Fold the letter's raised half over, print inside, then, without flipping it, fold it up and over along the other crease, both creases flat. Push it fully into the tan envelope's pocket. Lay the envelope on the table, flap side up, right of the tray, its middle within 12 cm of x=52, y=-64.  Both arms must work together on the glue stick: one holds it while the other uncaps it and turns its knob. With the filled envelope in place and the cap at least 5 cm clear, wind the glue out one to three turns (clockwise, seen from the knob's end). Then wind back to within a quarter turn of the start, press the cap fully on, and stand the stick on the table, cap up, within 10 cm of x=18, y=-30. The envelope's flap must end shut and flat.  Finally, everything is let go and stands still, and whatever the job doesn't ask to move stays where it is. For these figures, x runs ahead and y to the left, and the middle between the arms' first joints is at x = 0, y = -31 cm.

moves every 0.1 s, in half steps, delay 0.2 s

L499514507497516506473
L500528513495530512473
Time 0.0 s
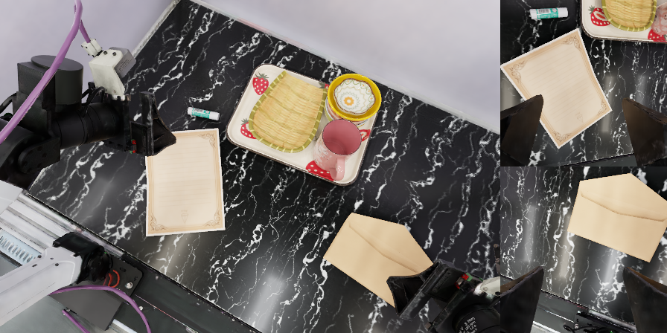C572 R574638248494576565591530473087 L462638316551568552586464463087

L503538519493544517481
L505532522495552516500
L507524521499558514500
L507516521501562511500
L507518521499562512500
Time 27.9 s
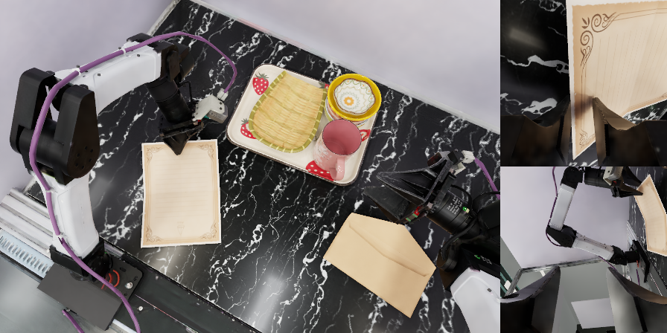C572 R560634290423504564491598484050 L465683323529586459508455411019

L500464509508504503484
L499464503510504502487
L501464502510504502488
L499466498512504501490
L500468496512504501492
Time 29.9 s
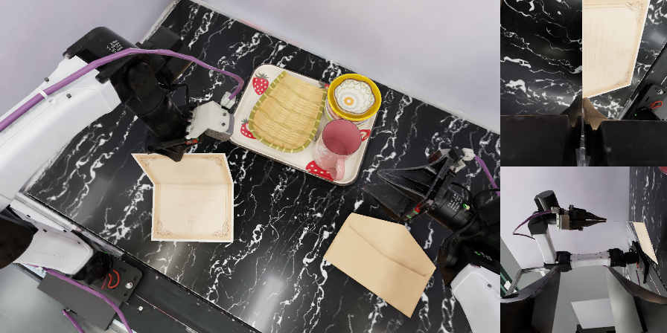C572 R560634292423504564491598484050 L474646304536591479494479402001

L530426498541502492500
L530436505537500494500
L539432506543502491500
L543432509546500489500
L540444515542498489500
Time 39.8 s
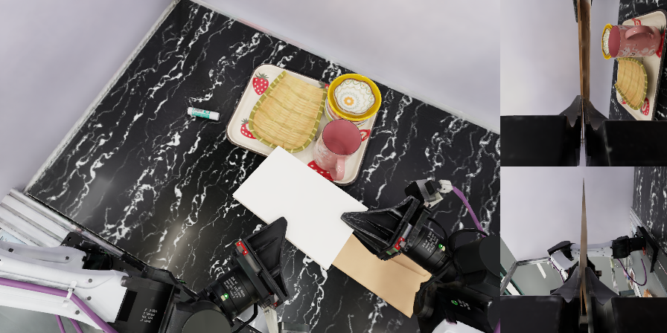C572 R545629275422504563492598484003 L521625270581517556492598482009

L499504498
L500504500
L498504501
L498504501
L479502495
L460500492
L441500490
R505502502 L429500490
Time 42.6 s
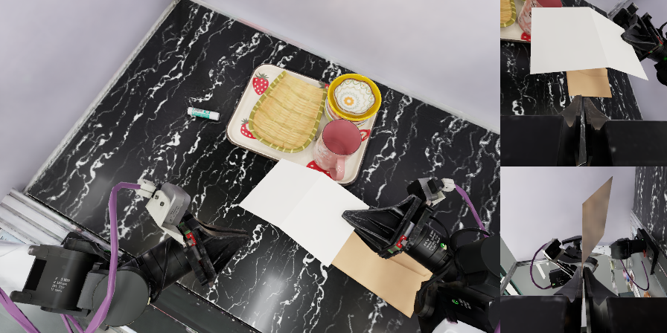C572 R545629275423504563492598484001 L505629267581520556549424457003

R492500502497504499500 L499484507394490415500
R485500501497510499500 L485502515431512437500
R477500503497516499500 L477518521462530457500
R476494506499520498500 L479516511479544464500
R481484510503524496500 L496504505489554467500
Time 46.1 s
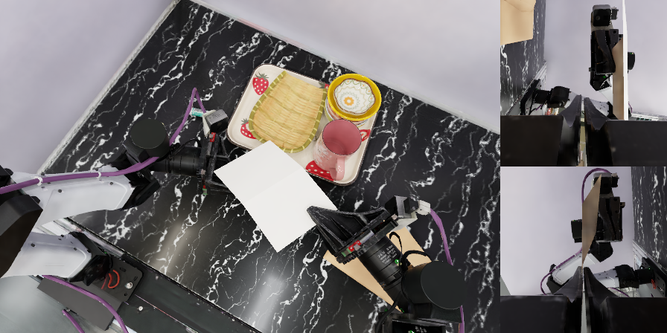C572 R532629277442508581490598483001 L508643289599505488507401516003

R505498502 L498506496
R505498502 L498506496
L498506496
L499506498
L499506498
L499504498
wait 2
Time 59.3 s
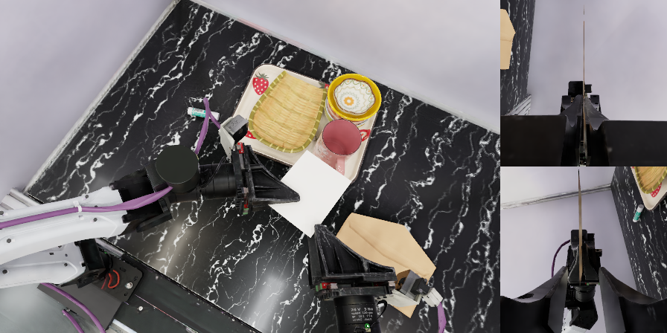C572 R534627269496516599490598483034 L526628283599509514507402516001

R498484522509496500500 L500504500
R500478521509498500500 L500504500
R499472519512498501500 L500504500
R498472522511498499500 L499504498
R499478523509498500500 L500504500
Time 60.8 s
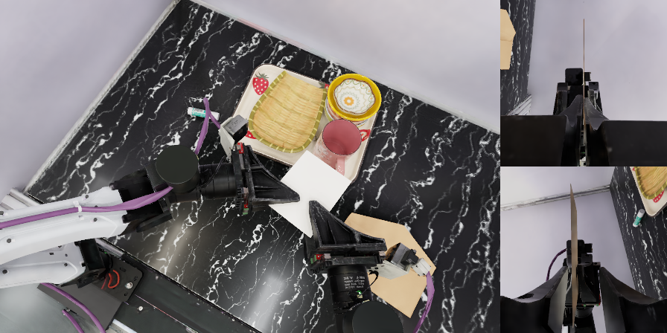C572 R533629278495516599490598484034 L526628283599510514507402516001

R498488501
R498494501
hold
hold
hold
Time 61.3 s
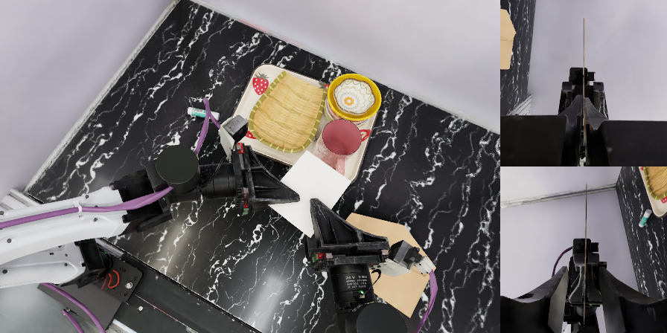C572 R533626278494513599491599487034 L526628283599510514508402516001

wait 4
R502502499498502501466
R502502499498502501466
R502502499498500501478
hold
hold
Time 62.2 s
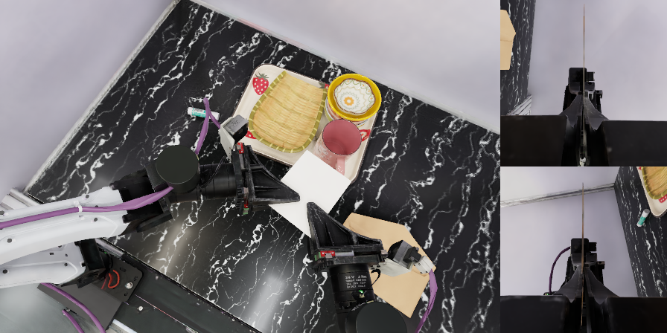C572 R533627278494514599491599486001 L526628283599509514507402516001

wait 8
R500496500
R500496500
R500496500
hold
R500496500
R500496500
R500496500 L499500498500500500525
R500496500 L499500498500500500525
L500500500500500500521
L500494500
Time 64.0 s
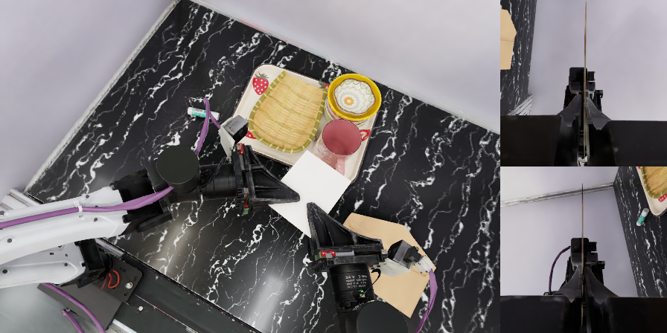C572 R533626278493513599490599486001 L526629283598511514509402517025

R498506501 L500492500
R498506501 L500490500
R498506501 L500492500
R501506502 L476490497
R501506502 L453486493
R501506502 L431486489
R501506502 L421484492
R501506502 L441498490507504505500
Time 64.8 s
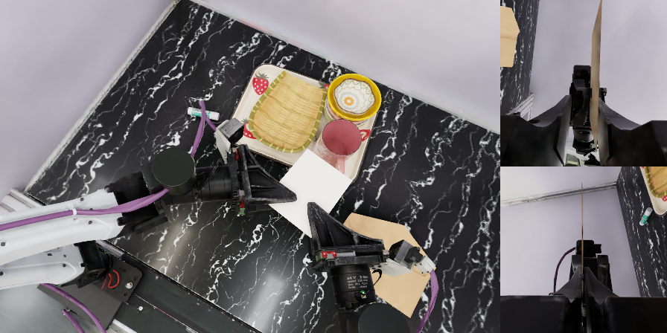C572 R533626278493513599490599487001 L521628282598510515508402517025

R503506501 L463514486513506511500
R503506501 L500542478526508523500
R503504501 L524562476536510531500
R514512497502492487500 L542570476545510533500
R528514492508480476500 L551574477549510537500
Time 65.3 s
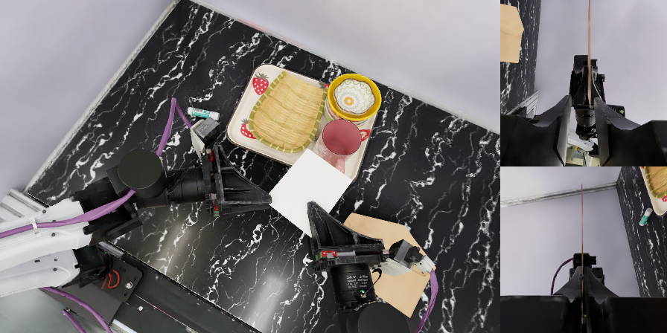C572 R533628278494515599492598485001 L516629279598513515512401507026

R536512488513468468500 L554580478551508541500
R529508482517460464500 L550588476553508545500
R516506478520450460500 L547586482555506544500
R504528473514444454500 L551564494557504535500
R500548470508442451500 L555544501559504530500
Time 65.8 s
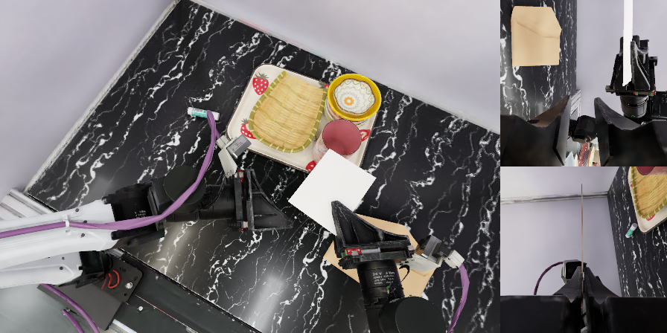C572 R546628279488510599508599491001 L526646272594533511535409479026

R501552468506442452500 L557540501560504527500
R502548465508442451500 L555544501558504528500
R505538466511442451500 L554546499558504528500
R506528468512440451500 L552546500559504530500
R509522470513442452500 L555544501559504530500
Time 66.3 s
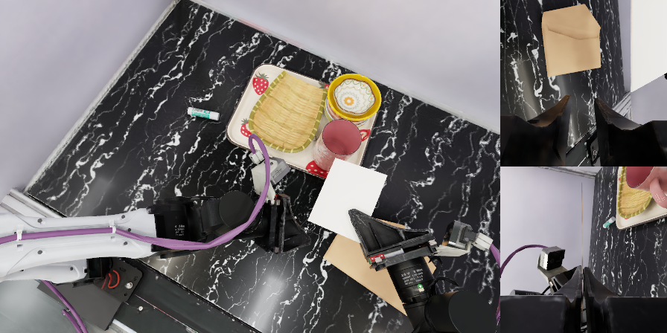C572 R554636276468514594534594497001 L536657268587546517548427452026

R511526469512442453500 L553544502559504530500
R511536465508442455500 L554544503559504530500
R513542464506442456500 L551546503557502531500
R512542462505444459500 L551546503557502531500
R512542458505444461500 L548544502557504531500
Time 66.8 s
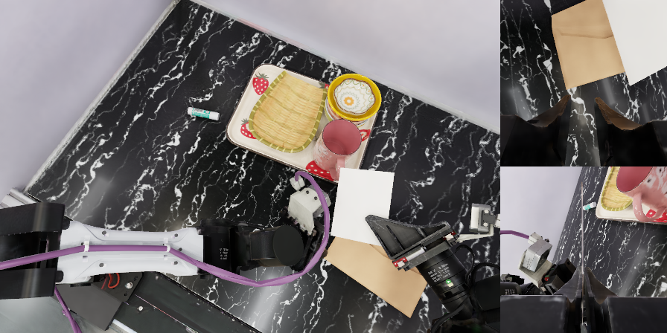C572 R561639276453519586557581513001 L545667265580554526555452432026

R511544456504446464500 L547546503558504533500
R512544453503446467500 L547544503558504533500
R508544451502446470500 L547544503558504533500
R506540447503446471500 L529526507544500524500
R502534444504448473500 L509508513532498517500
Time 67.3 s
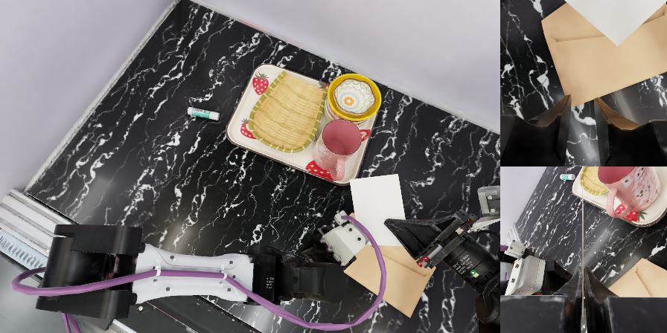C572 R571645275441533574573561531001 L556679261572558538556484419026

R501528443505448475500 L497492520519496510500
R504526444503452476500 L500482518514496504500
R509526448502454474500 L506480515510496502500
R511526449502454474500 L507482512509498500500
R512524451501456472500 L506484511506498499500
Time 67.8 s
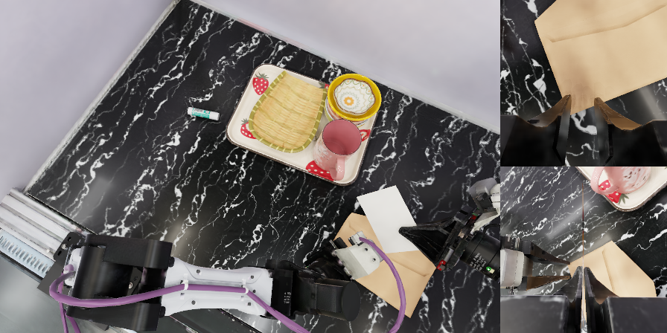C572 R579651272433545559575541553001 L556682261568558544556497417026

R515522451499456473500 L501492506
R515522451499456473500 L499498503
R517520455499456473500
R512526458498462479500
R504528460497468486500
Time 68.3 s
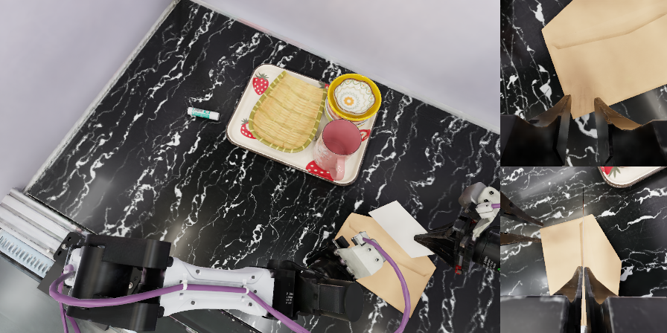C572 R588657269435560546568518571001 L557680262568557546557500418026

R494522463495476494500
R486522469494484501500
R479518473491490509500
R474520473491494514500
R473524474490496516500
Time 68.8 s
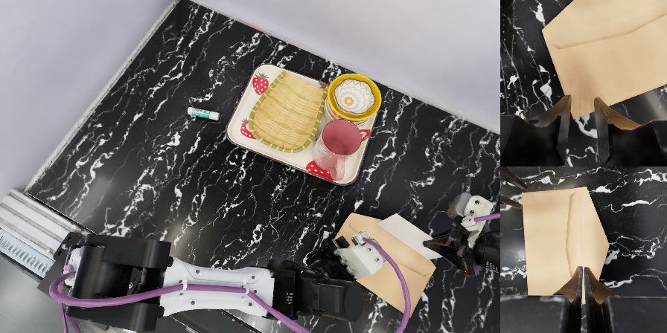C572 R592662267439569539560507580001 L557680262568557546557500418026

R471526475490496516500
R470526473490496516500
R468524474490496516500
R468518474490498516500
R466514475490498516500
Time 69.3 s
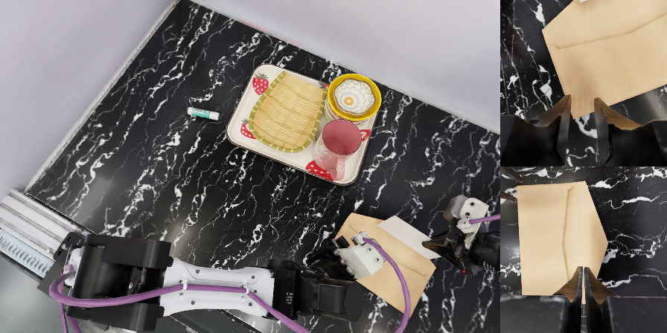C572 R593665267439569539558506581001 L557680262568557546557500418026

R468510474489498517500
R465508473489498517500
R467506472490498519500
R465506473490498519500
R468504474490500519500
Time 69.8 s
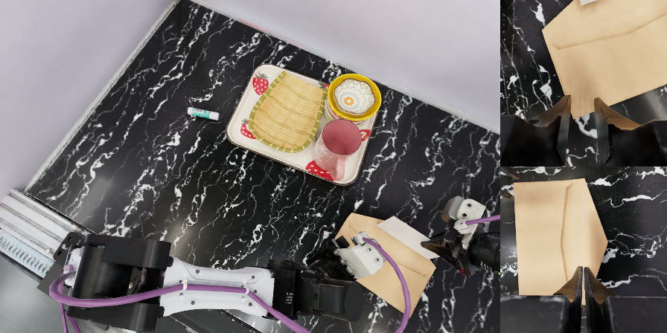C572 R593666267439569539558506581001 L557680262568557546557500418026

R471500479490500516500
R477494487496500514500
R484492495498500510500
R490492498501502506500
R496496500
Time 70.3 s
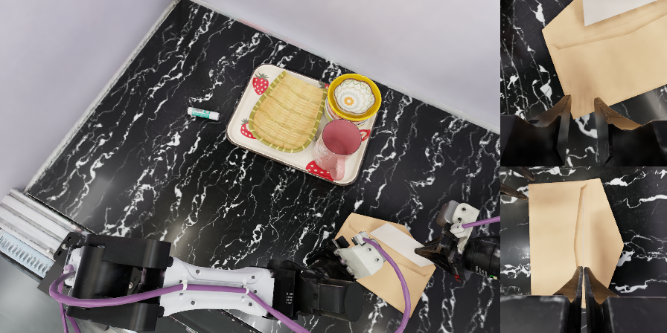C572 R590667264434567535557513581001 L557680262568557546557500418026

hold
R502498504
R504496503
R504496503
R504496503
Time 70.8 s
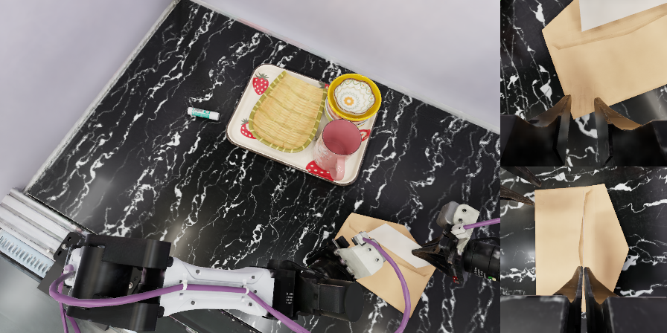C572 R589667263433565535557515581001 L557680262568557546557500418026

R504498503
R504498503
R504498503
R504496503
R501496502
R501496502
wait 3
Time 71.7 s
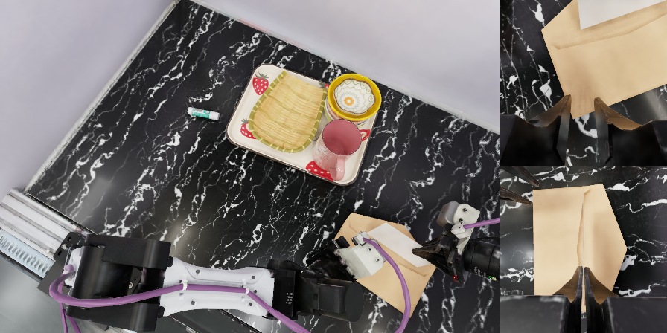C572 R589667264433566536557514581001 L557680262568557546556500417026

R502506504
R500516509501498497500
R500518509
R501524506
R500528504497498499500
R497526504
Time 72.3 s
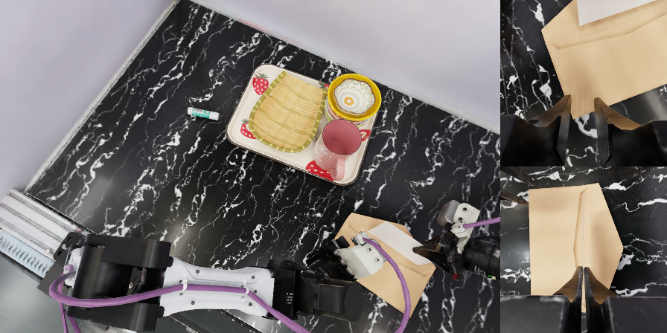C572 R590668265435566537558512581001 L557680262568557546556500417026

R496530502
R496534500
R496534500494496501500
R496534500494496501500
R496538500494496501500
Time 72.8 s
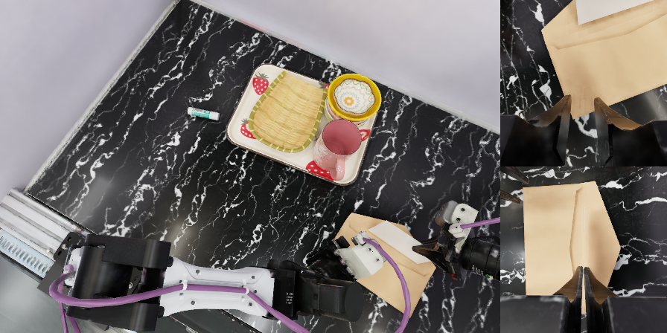C572 R590669265435566538558511581001 L557680262568557546556500417026

R495538498494496501500
R494536497492496502500
R495532498492496502500
R495530498492496502500
R495530498492496502500
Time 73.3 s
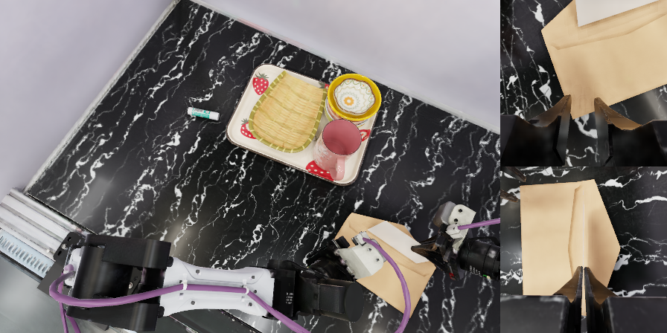C572 R590670265436566538558510581001 L557680262568557546556500417026

R495530498492496502500
R495526498492498502500
R498516496
R501506497
R503502496
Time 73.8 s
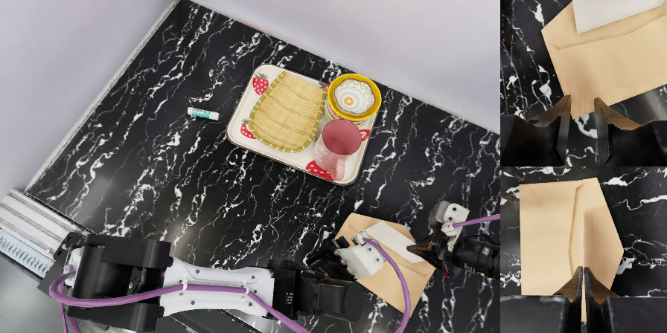C572 R589674266434566536557513581001 L557680262568557546556500417026

R503502496
R503502496
R503502496
R503502496
R503502496
R503502496
R503502496
R501502497
R501502497
R501502497499500498530 L500498500500500500474
R501502497500500500530 L500500500500500500474
R499498498503500501524 L500500500500500500485
R497490508506500503500
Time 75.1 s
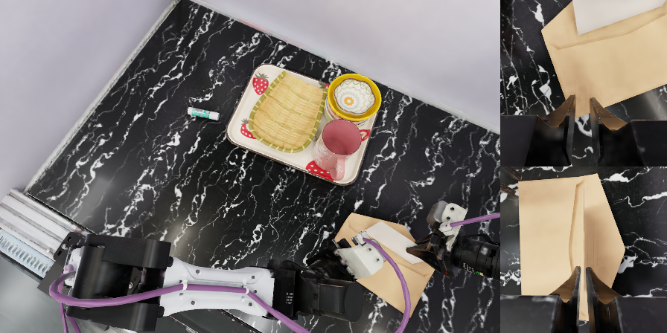C572 R590675264435568533557514581028 L557680262568557546556500417000

R498490510506500503500
R497490508506500503500
R497490508506500503500
R505494518506500503500
R509496527506500503500
R516500535506500503500
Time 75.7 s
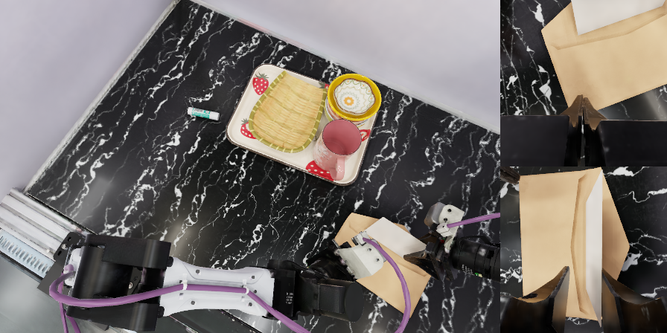C572 R590675264435569533557515581030 L557680262568557546556500417000

R520506539
R520504537504500503500
R517498536505500502500
R516484535508500498500
R516472535512500496500
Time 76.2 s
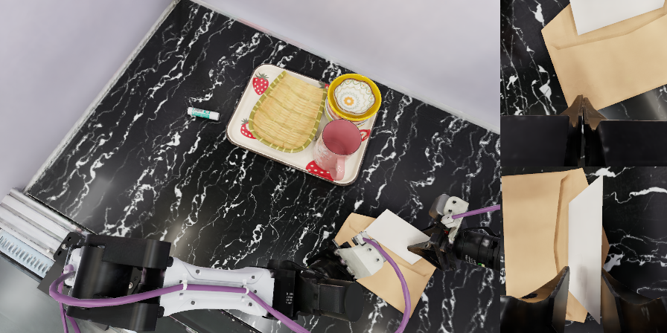C572 R594677270436568535557512581030 L557680262568557546556500417000

R514464535513500495500 L500498504
R515462537515498494500 L499498507500498500500
R515460537517500493500 L501498506
R514458540519500492500 L501498506
R510462536518512495500 L501498506
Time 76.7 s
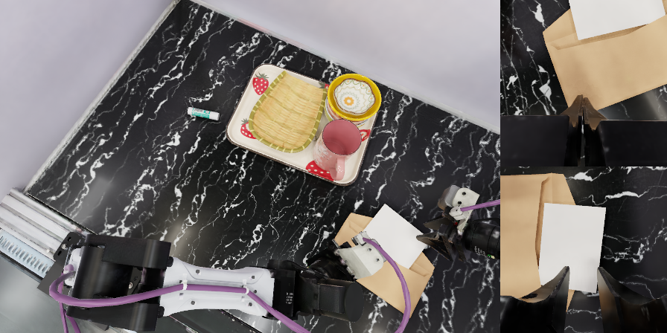C572 R598672275440569540558503582030 L557680262568557546556500417000

R510460536518522495500 L501498506
R506458533517538498500 L501498506
R501454527518546500500 L501498506
R501456531519554501500 L501498506
R505460536519556501500 L501498506
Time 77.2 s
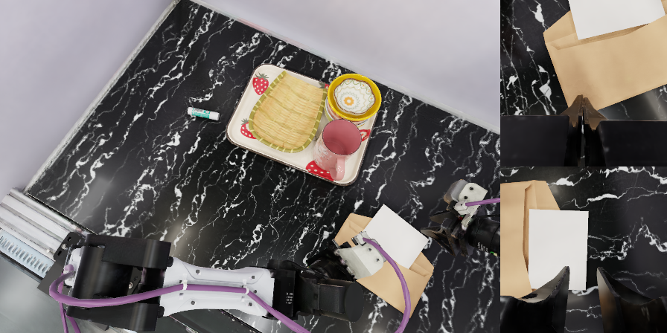C572 R599670277446568550568500573030 L557680262568557546556500417000

R509466543521558500500 L500498504
R513472543519558501500
R519478540517560498500
R526478541518562495500
R528482540517564493500
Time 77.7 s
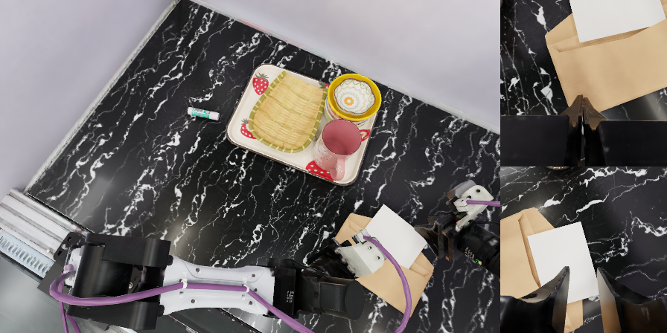C572 R596669279464563569589500546030 L557679263568557547557499418000

R529484539519566492500
R532486540519566492500
R534488539521568493500
R537490540521568493500
R537492537523570492500
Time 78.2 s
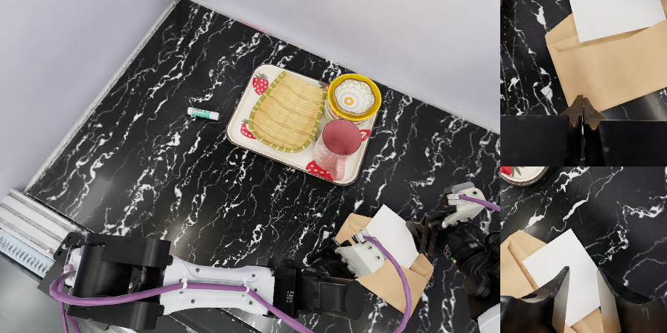C572 R595674280487563577599502515030 L557679263568557547557499418000

R537490537525568491500
R538486534524564490500
R538480534524556490500
R539478531524548490500
R536484526520544492500
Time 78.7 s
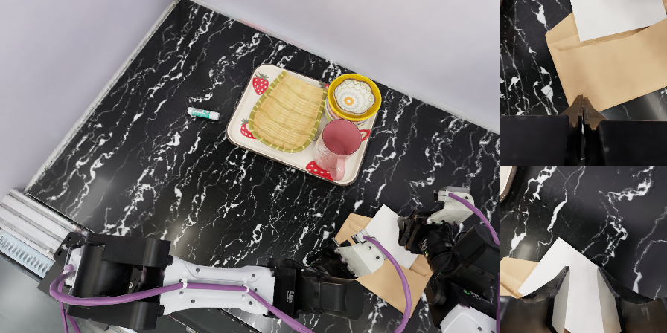C572 R595679282509561579599501487030 L557680263568557547557499418000

R532494522519540492500
R528500519515538494500
R524502516515536494500
R524494516514528493500
R524486515514522493500
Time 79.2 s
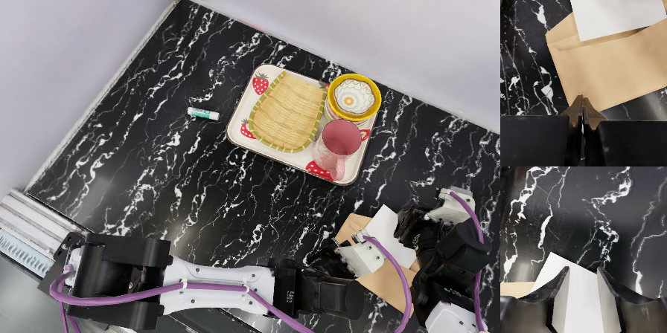C572 R596681284524558578595502469030 L557680263568557547557499418000

R524480515514516493500
R521480514511514492500
R520482512511512492500
R520484512510512493500
R517484511510510493500
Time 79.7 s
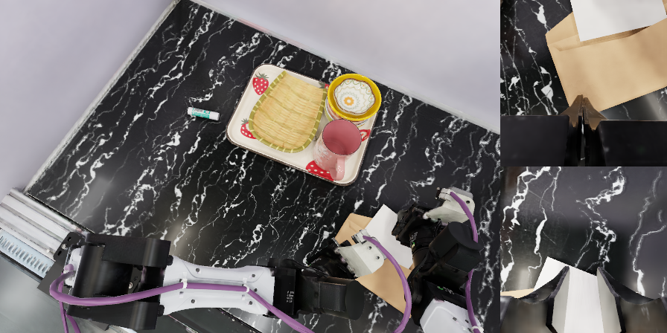C572 R597681284528557578594502465030 L557680263568557547557499418000

R512490510506506495500
R505492506505502497500
R502496504
hold
hold
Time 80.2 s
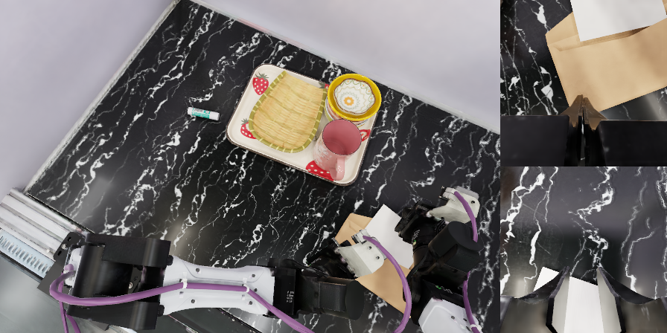C572 R600679286533552579592501461030 L557680263568557547557499418000

hold
hold
hold
R499518498498500501470 L501514502
R500534496498500501470 L501528502
R500542496498500501482 L501538502
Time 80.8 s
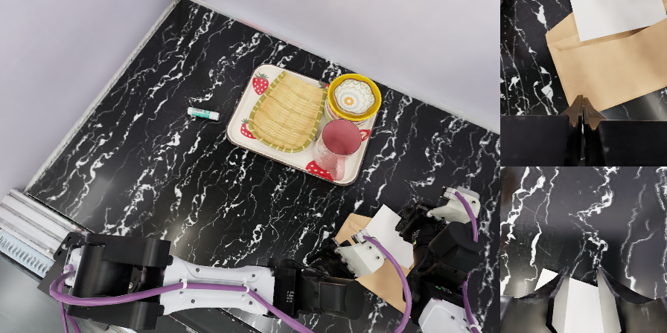C572 R600680286533552579592501461009 L557680263568557547557499418000

R500540496 L499548503
R503524501 L497556504
R505512506507500496500 L493560504
R503508505507500496500 L490558503
R499510498 L488554504
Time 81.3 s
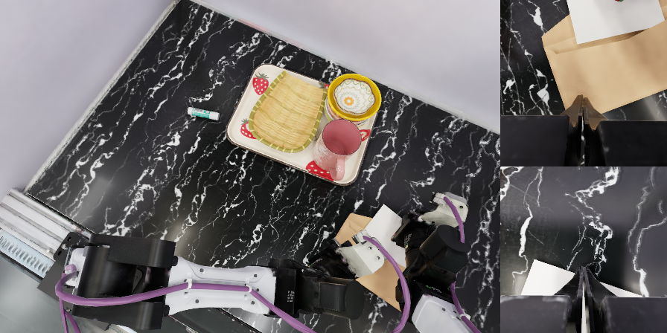C572 R599688285532554578592501461000 L558682263569556546557498418000

R493508488 L488548504
R487508480 L488542504
R483508473 L488540504
R478510466 L488540504
R475510461493500504500 L487540505501500506500
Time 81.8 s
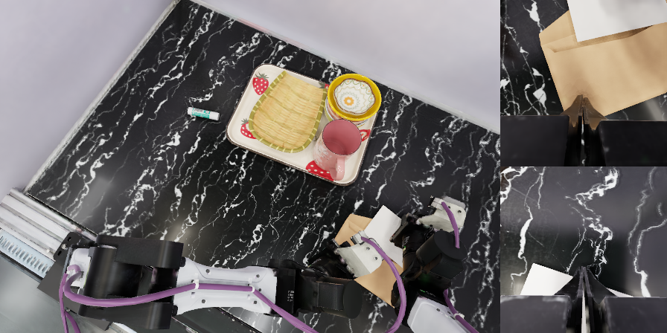C572 R599688284533549580592501461000 L559683263569555546557498418000

R472510460493500504500 L487540505501500506500
R475510461493500504500 L487536505501500506500
R475510461492500502500 L491522505
R475512461490500503500 L490520503
R474514459490500503500 L490520503501500506500
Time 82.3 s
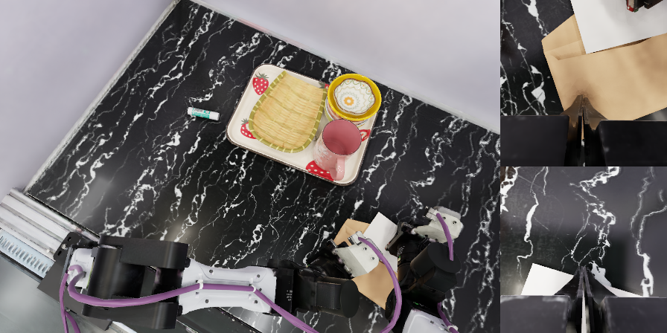C572 R595688279533549581592501462000 L558686263569555547557497418000

R474514459490500503500 L490518503499500507500
R474514459491500505500 L489518501500500509500
R474516459491500505500 L489518501500500509500
R476516458491502505500 L489518501500500509500
R478510462490502503500 L489518501500500509500
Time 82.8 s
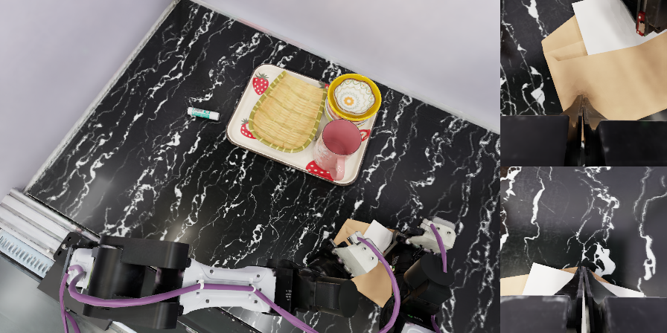C572 R592687275533548581592501462000 L559686263570554547557497418000

R480504466490502503500 L489516501500500509500
R488492477490500503500 L489516501500500509500
R496480488490500503500 L489516501499500507500
R511480508492502502500 L489516501499500507500
R522482529 L489516501500500509500
